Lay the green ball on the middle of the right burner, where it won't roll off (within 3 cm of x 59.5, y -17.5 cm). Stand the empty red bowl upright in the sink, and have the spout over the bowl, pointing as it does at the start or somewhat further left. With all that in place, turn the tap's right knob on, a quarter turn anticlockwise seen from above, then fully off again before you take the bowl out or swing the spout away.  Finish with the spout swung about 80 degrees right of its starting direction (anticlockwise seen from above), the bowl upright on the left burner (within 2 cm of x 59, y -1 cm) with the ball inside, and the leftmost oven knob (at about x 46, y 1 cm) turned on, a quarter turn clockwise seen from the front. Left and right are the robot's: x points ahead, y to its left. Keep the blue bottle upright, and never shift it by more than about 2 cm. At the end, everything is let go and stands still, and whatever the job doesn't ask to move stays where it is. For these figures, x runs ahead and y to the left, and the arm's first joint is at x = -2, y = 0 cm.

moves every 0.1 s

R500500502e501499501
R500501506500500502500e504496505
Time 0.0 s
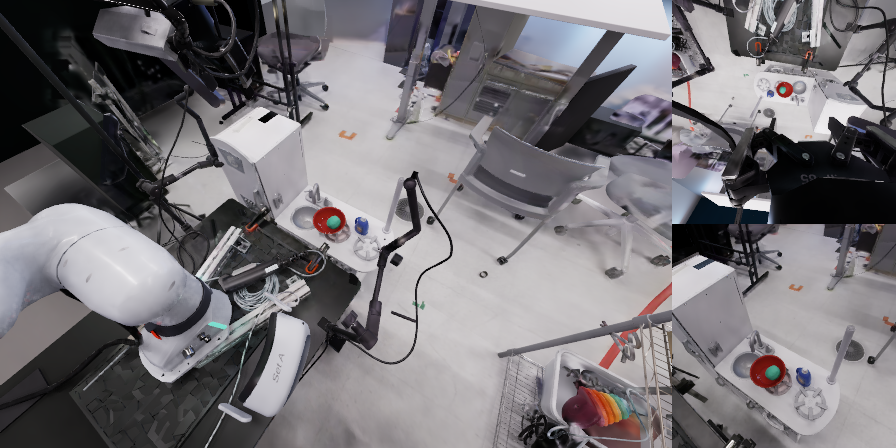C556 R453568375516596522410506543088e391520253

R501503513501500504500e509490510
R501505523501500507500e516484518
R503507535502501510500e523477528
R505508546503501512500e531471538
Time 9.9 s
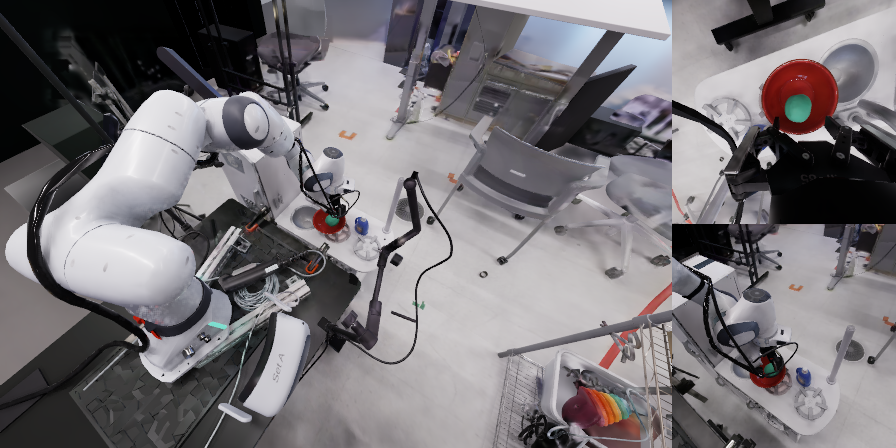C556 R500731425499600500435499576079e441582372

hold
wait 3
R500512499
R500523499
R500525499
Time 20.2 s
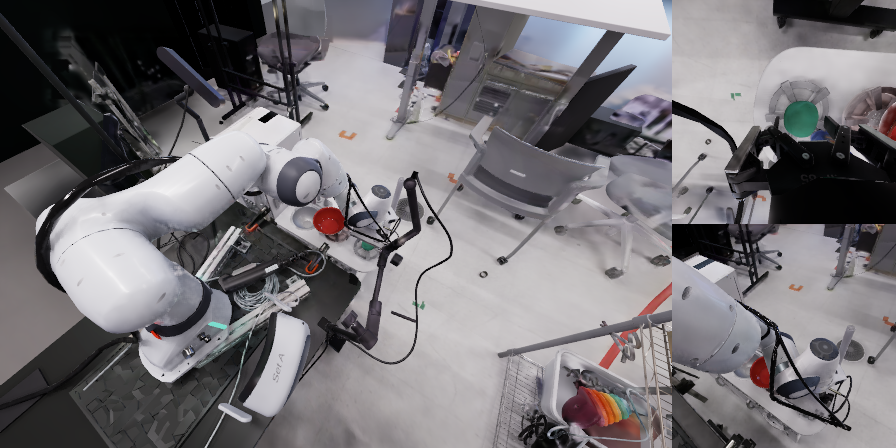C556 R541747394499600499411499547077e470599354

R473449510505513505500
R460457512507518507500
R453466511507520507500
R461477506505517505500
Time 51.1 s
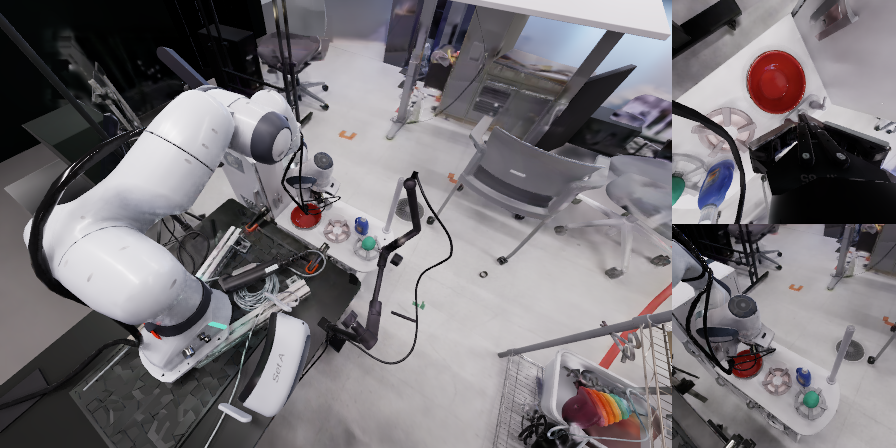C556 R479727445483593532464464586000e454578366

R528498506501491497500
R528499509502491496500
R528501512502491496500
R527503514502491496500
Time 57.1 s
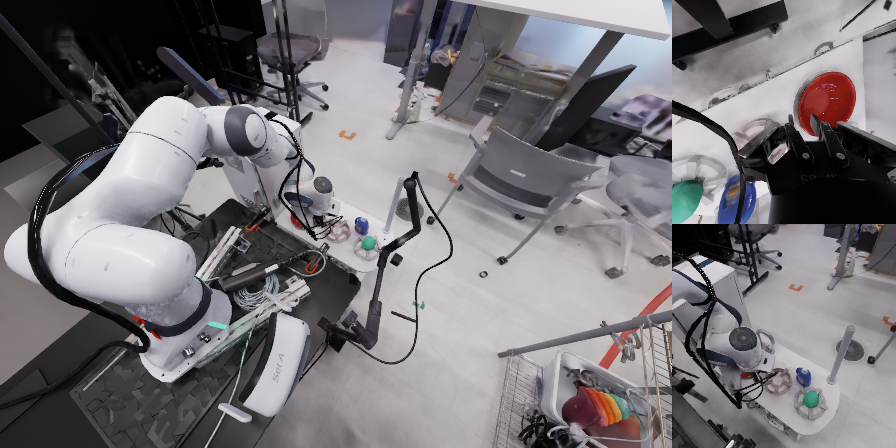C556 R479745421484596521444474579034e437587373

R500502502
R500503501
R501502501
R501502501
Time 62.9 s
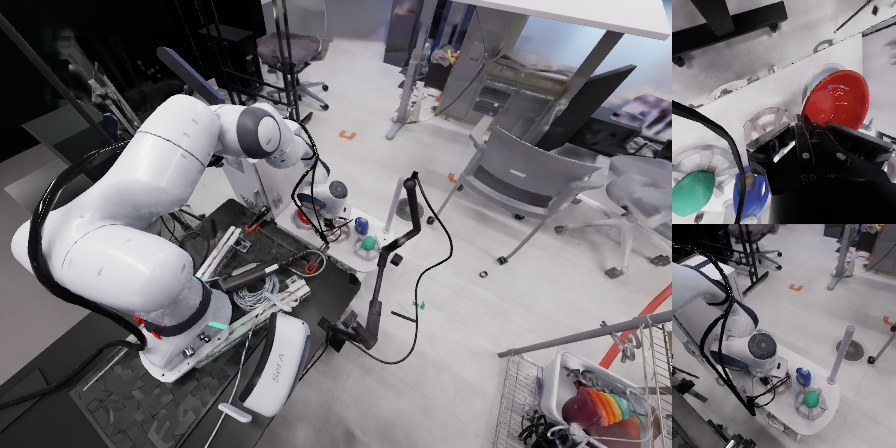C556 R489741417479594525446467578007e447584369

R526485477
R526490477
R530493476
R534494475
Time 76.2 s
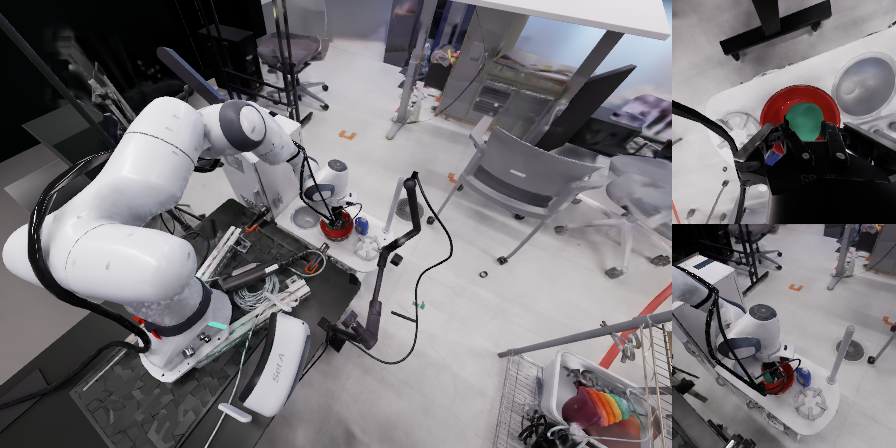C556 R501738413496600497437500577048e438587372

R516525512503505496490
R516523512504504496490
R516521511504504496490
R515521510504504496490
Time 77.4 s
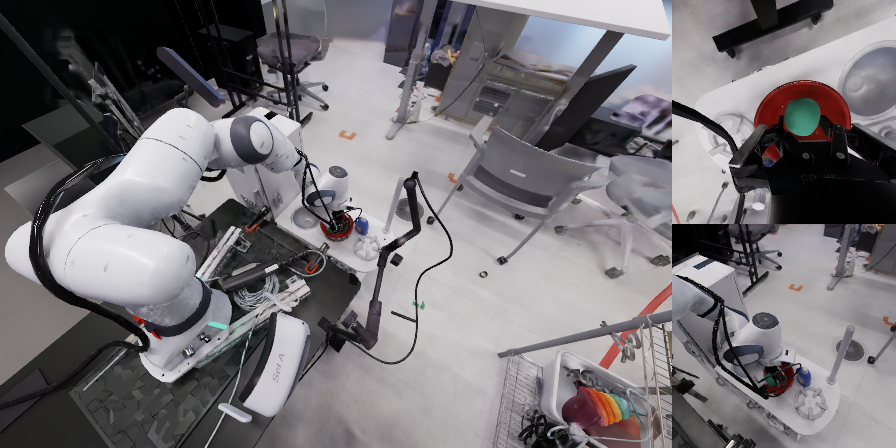C556 R503745414497600499438499579069e441594371

R511509507502503497513
R507507505501502497500
R504505504
R502502503
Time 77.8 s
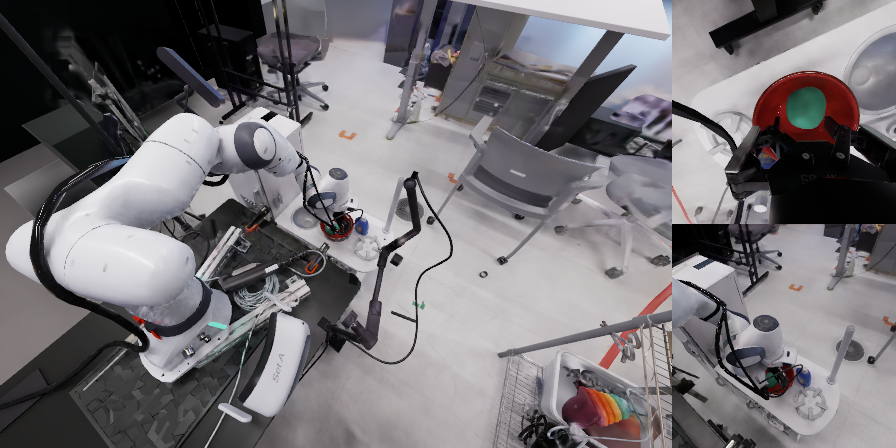C556 R505748416499600500440500580077e442597370

hold
R500497500
R500497499
R500497498
R500497498
R500497498
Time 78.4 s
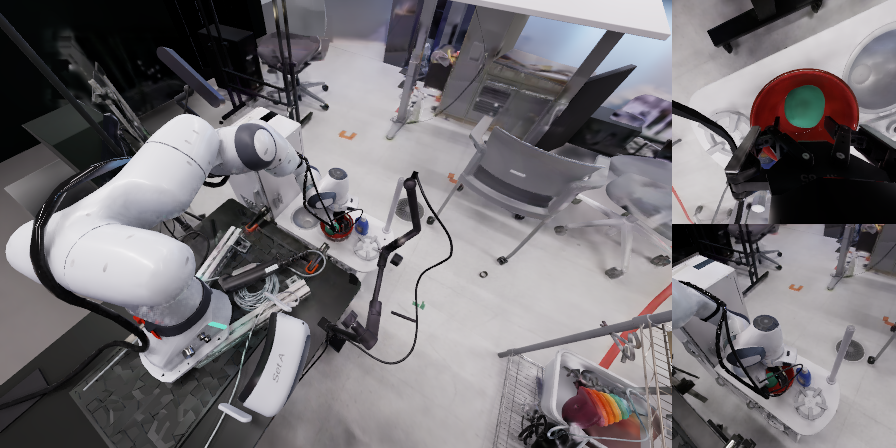C556 R505748416500600500440500580077e442598370

R500497498
R499498498
R498498498
R498498498
R498498498
R498498498
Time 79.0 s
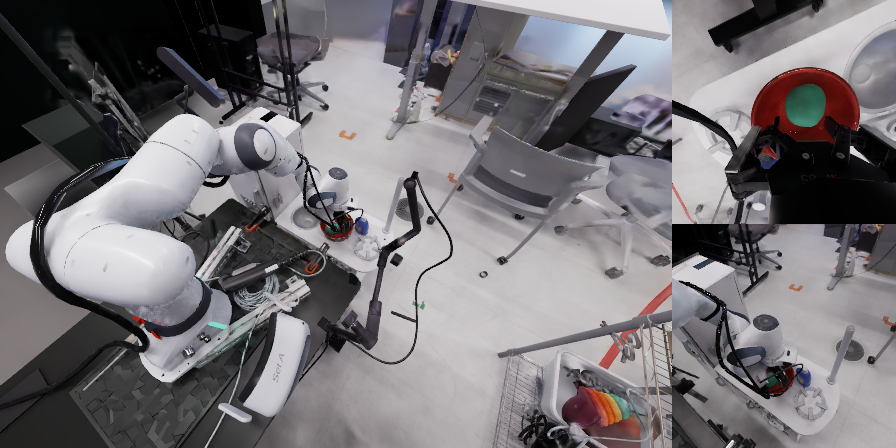C556 R506748416500600500440500580077e442598370

R498498498
R498498498
R498498499
R499498500
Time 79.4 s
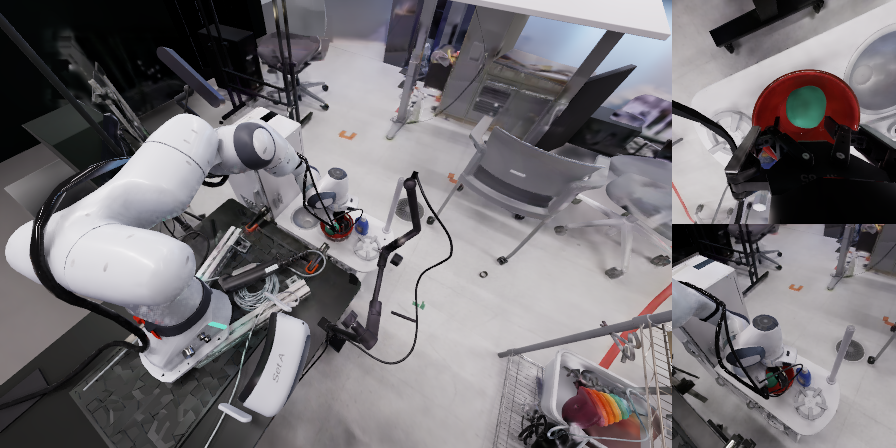C556 R505747416500600500440501580077e441598371

hold
hold
hold
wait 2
R499484500
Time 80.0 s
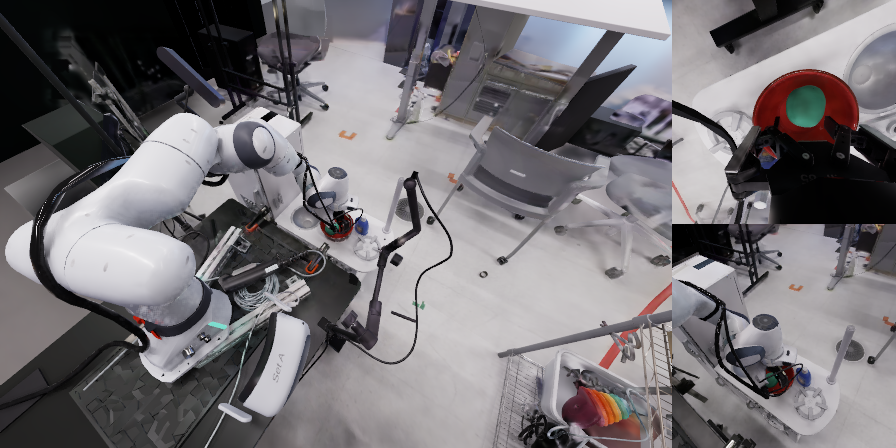C556 R505747416500600500440500580077e441597371

R499468500
R497455498501498501500
R494449495502497501500
R486456484504492501500
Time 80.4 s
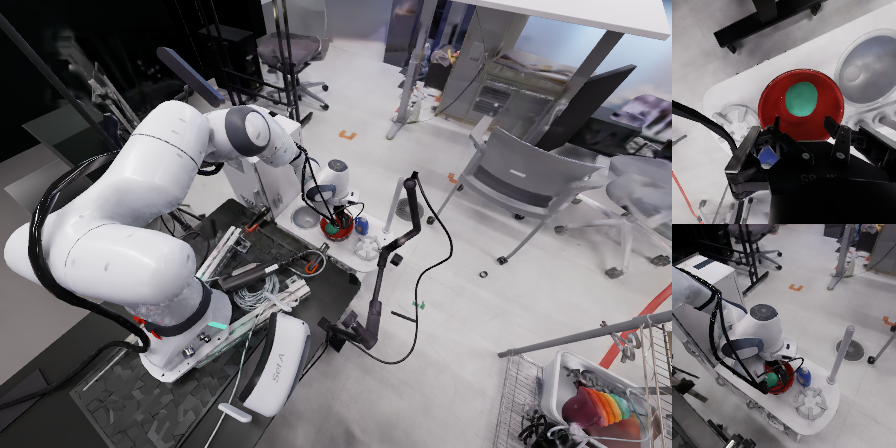C556 R506736416500600500439500580077e440587372

R480467474505488501500
R475481466508486500460
R474490465508485500460
R478494468508486500460
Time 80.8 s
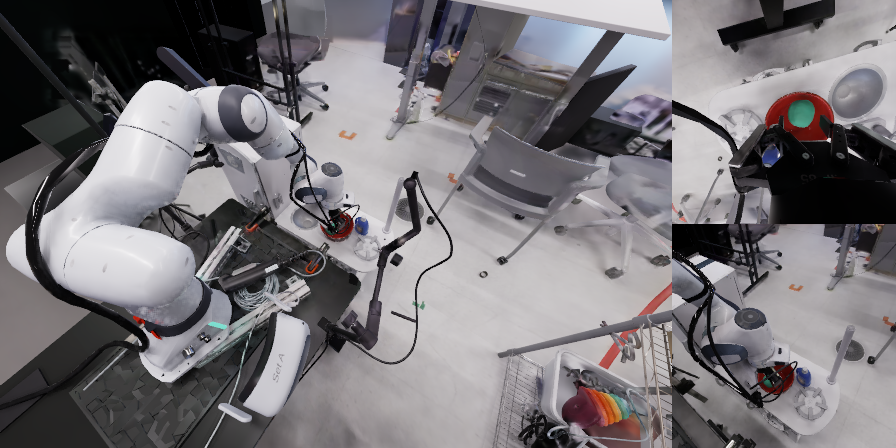C556 R498732407499600506430495571060e442575371

R488494479506490499460
R493493485506492499460
R496493489506492498460
R496494490506493498463
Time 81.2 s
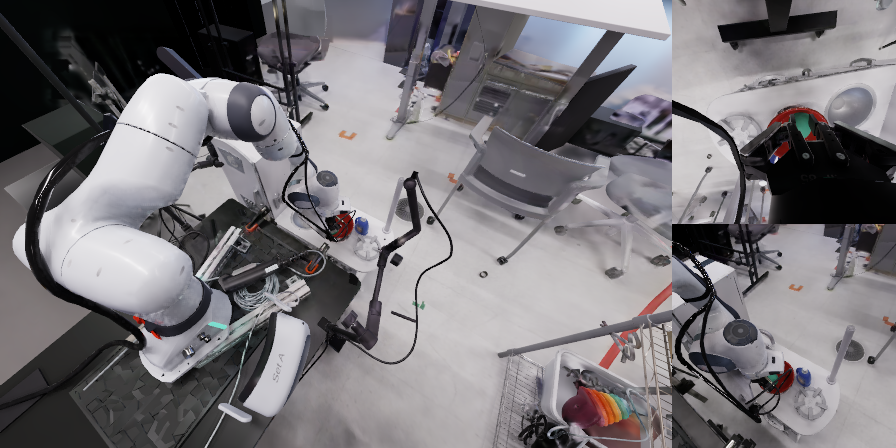C556 R494731401497599510424492564024e447571368

R497495490505494498472
R499496491505495498481
R500496492504496498490
R501496493504496498500
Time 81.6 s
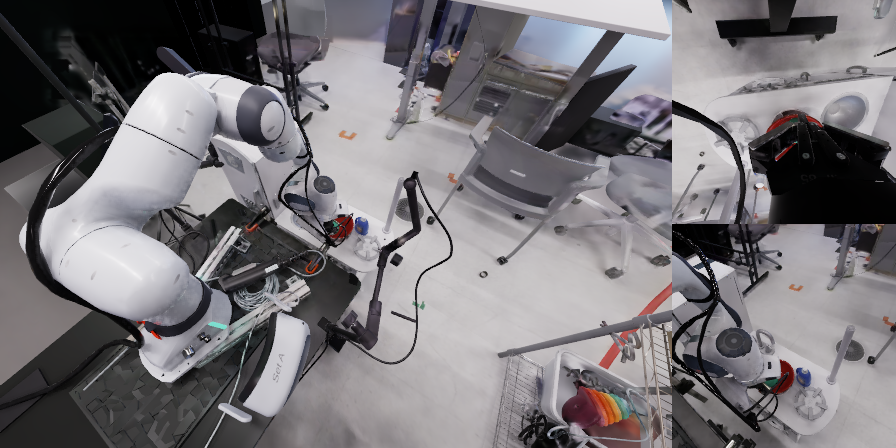C556 R491731398496599513421489560000e452568365

R502497493504496498500
R502497495503497498500
R504497497502498497500
R506497499502499497500
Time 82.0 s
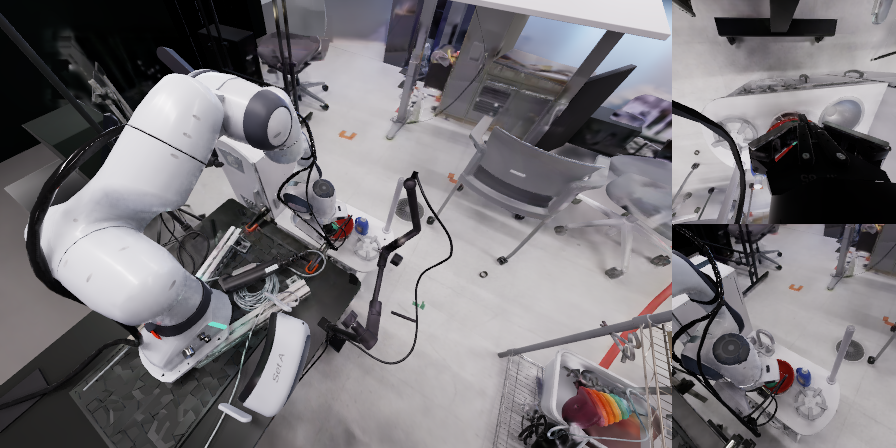C556 R490731397496599515419488557000e456568363

R506497500501500497500
R507497500
R508498500
R506498500
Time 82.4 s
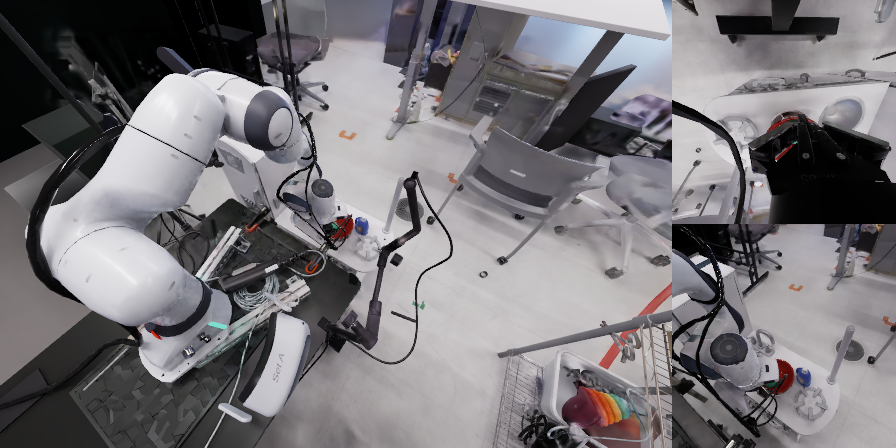C556 R490730397497599515418489557000e456567363

R505499500
R503500501
R502501501
R501501502
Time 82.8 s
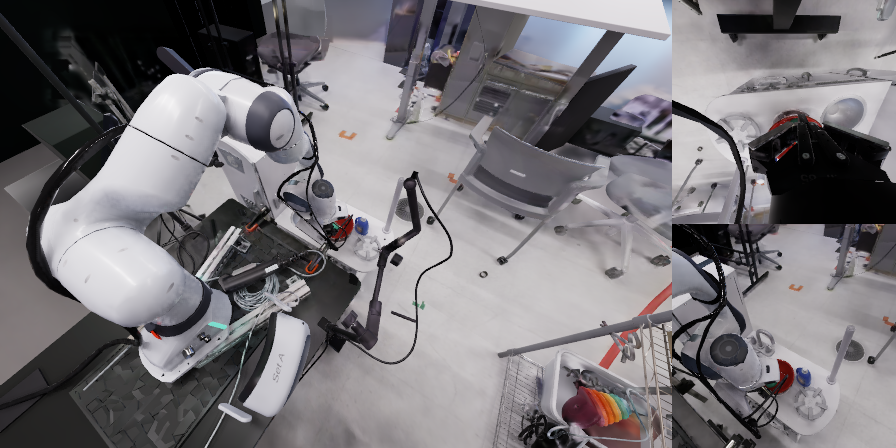C556 R491730396498599516419489557000e457567362

R500501502
R500501502
R501501502
hold
hold
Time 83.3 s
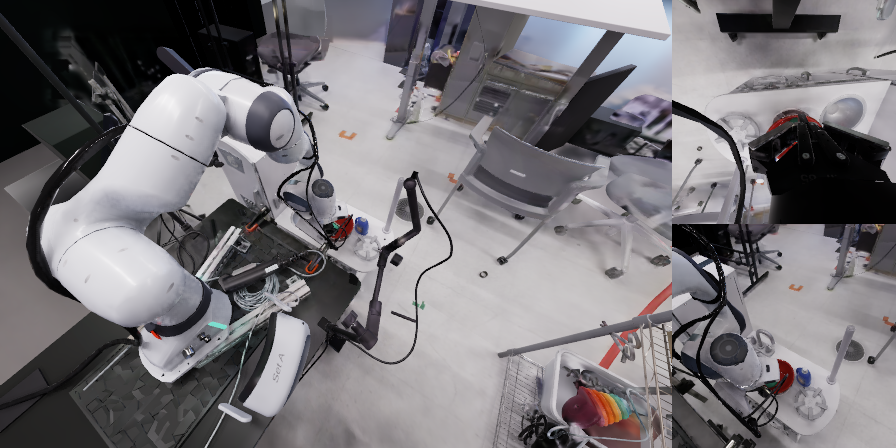C556 R492730397498599516418489557000e457567362

hold
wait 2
R499508497e500507502
R496525491499500501500e497521506
R491547483e494541512
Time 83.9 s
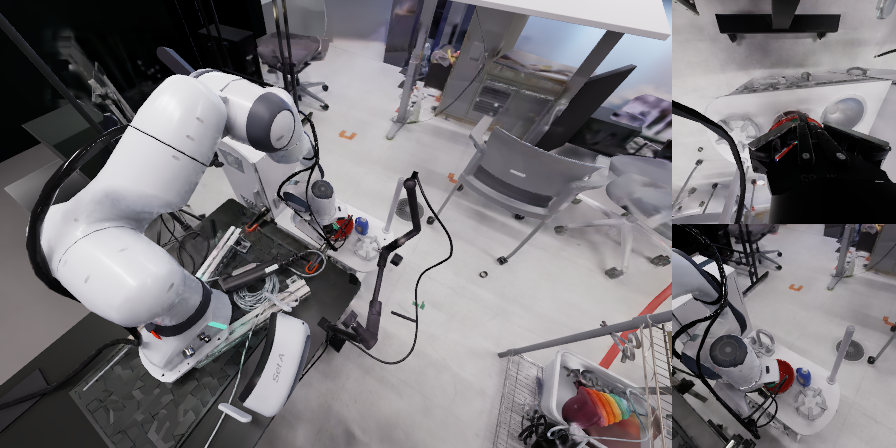C556 R491731396498599516419489558000e457569363

R488569477e489561515
R488581475e485574516
R491579478e483575513
R496563486501497498500e485561508
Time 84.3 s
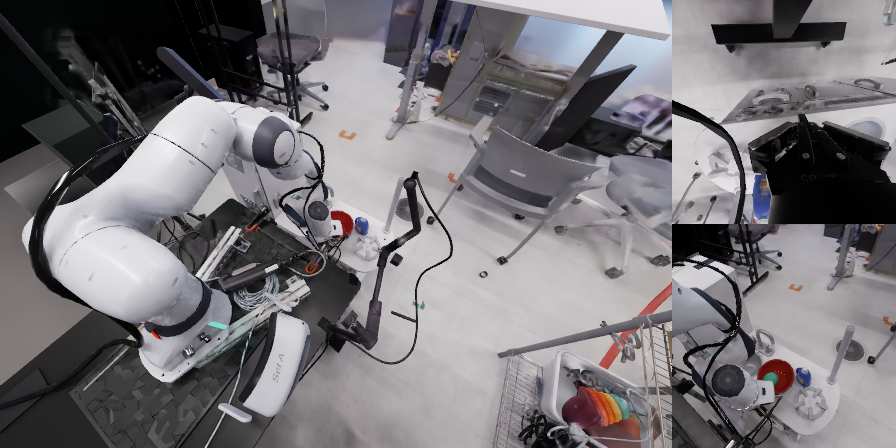C556 R486750386496599514420489559000e455584366

R501540496502497498500e489541505
R505521504502498498500
R507509508503498499500
R506504508
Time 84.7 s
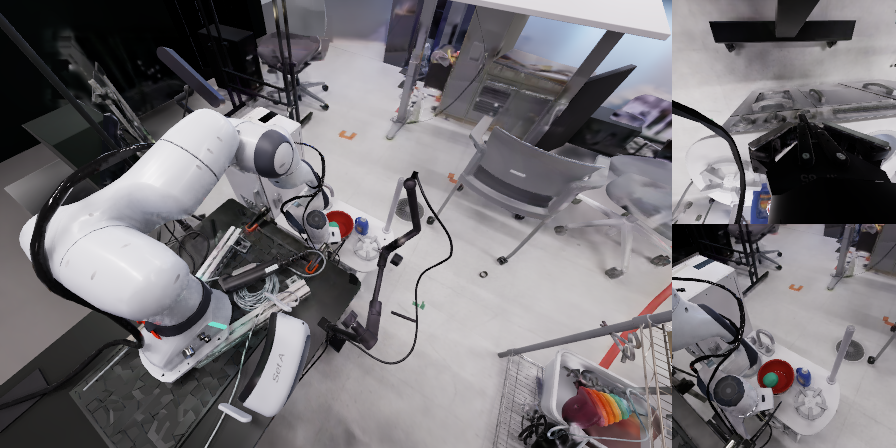C556 R486757386498599515419490558000e453592367

R504503505
R502504503
R501504501
R500504500
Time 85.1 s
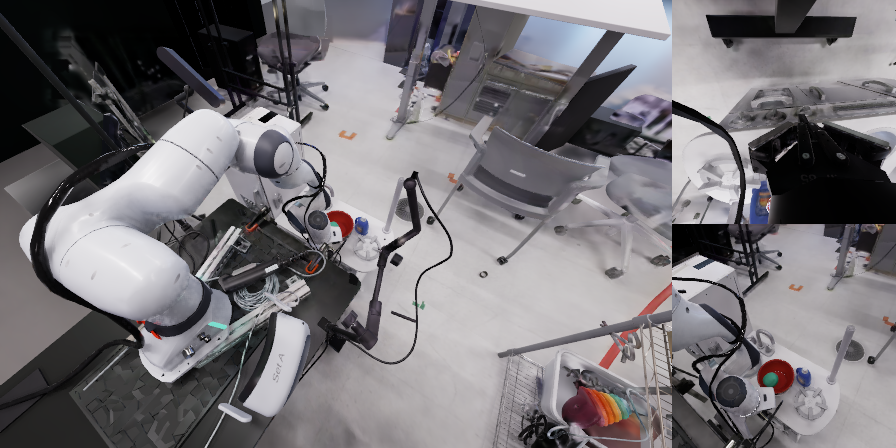C556 R487757387498599516418489557000e452592367

R499503499
hold
hold
hold
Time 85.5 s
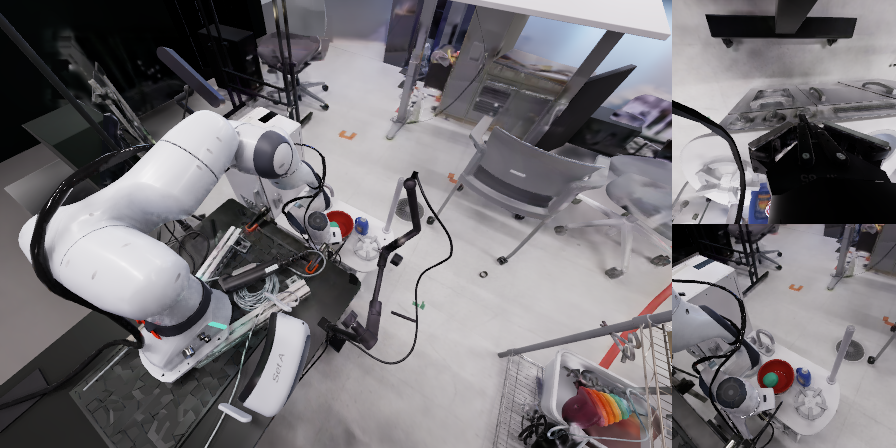C556 R487758386498599516418489556000e452594367

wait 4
R502510502
R504522503
R504530502
R504536500
R503536499
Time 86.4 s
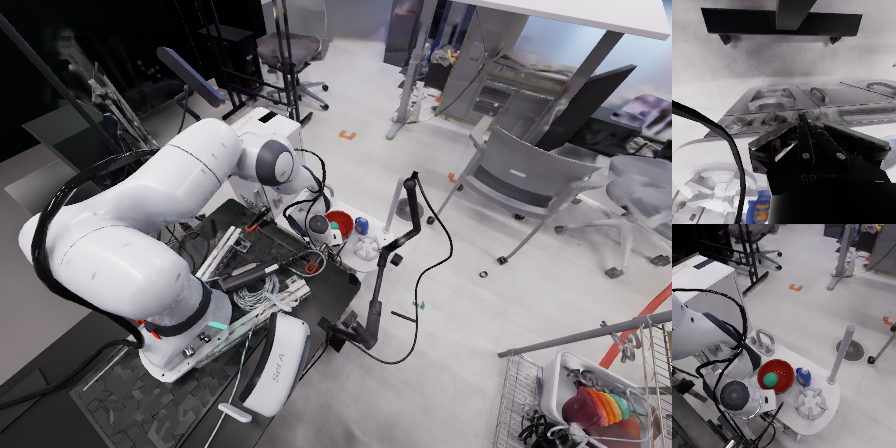C556 R487765387498599517417489555000e452600366

R503533500
R503527502
R501521504
R499515506
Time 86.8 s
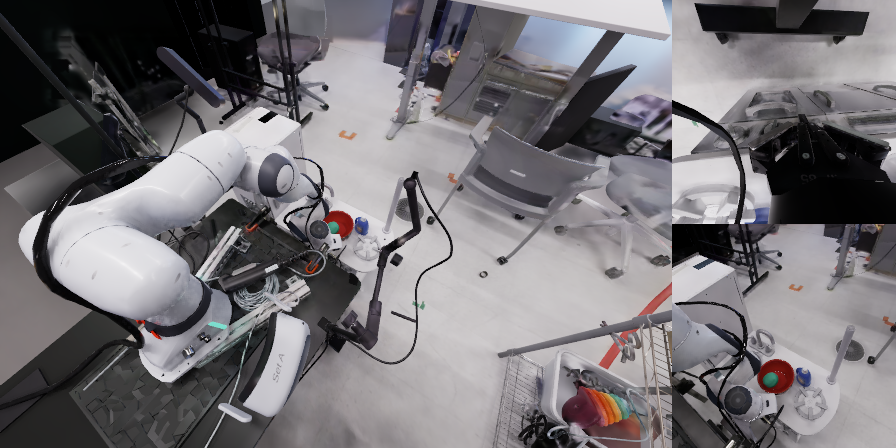C556 R487771387498599517417489555000e451607365

R499511505
R496507506
R494505506
R495504505
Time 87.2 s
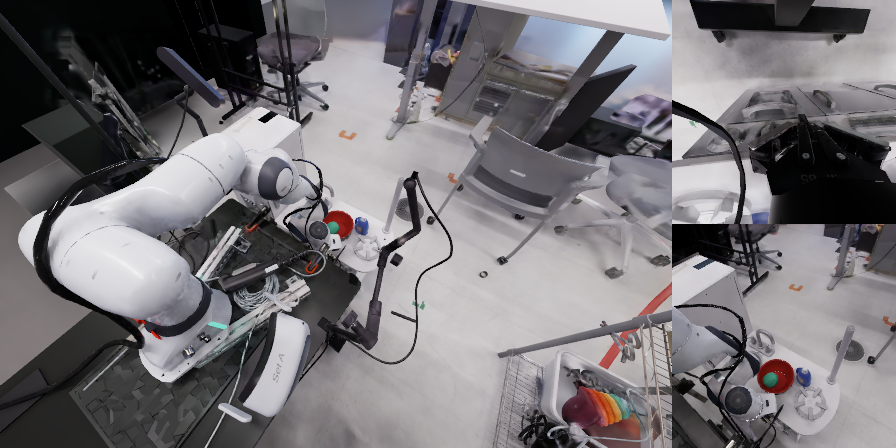C556 R486773388498598517417488555000e450609364

R494503506
R493502507
R494502505
R495502504
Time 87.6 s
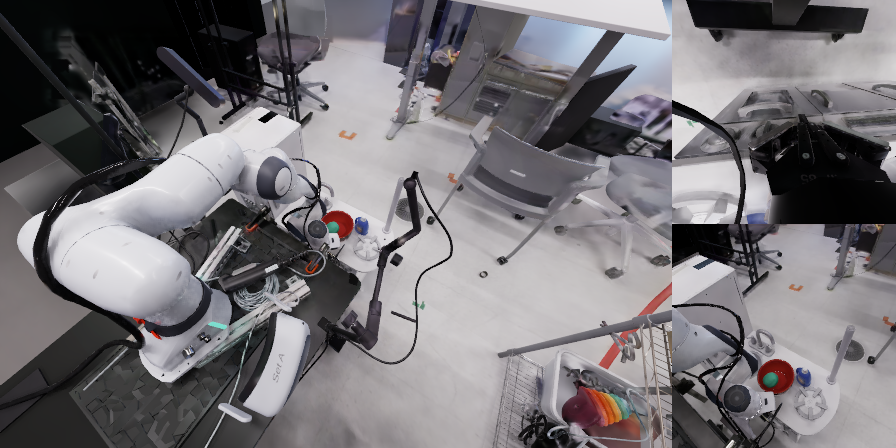C556 R485774389497598518417488555000e449609365

R497502502498502500500
R498502501498502500500
R498502500498502500500
R498502500498502500500
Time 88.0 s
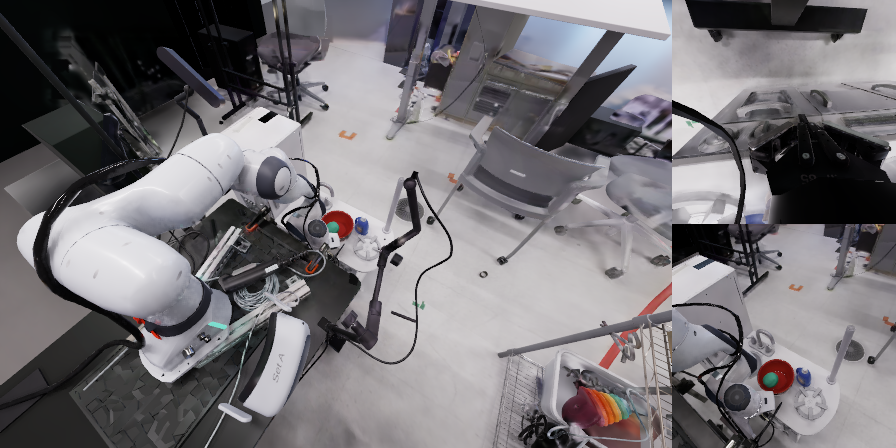C556 R485774390497598517417488555000e449609365

R499502500
hold
hold
hold
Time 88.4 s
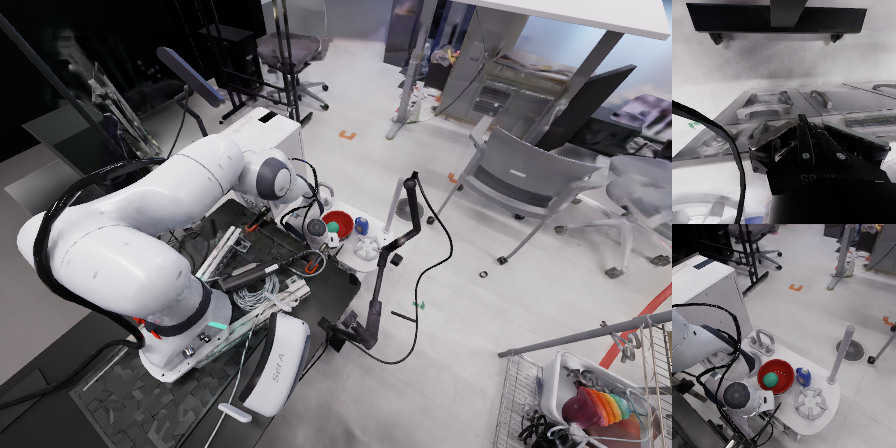C556 R484774390497599516418489556000e448610365

R501497494
R501495488
R500487487
R499479486
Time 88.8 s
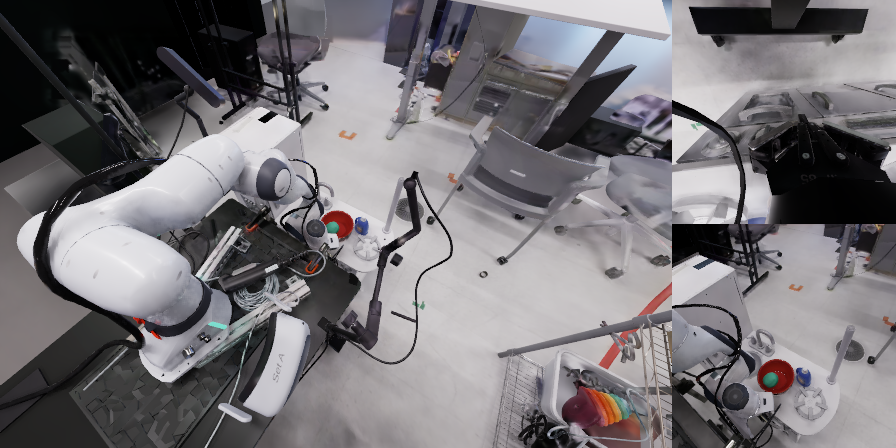C556 R484774388498599515419490557000e449609365

R499464490
R499451495
R496441501501499501540
R492437504501499501540
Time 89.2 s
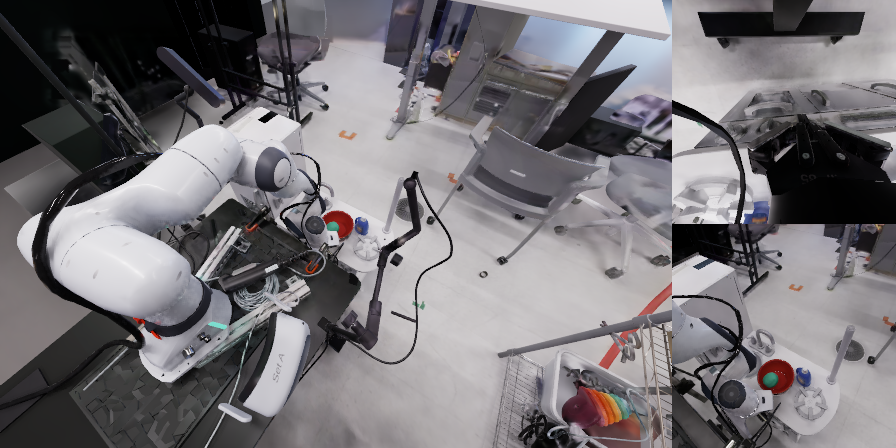C556 R485766388499599515419491558007e449602366

R490449501501499501540
R490464497501499502540
R491477493500498502540
R493485491500498501540
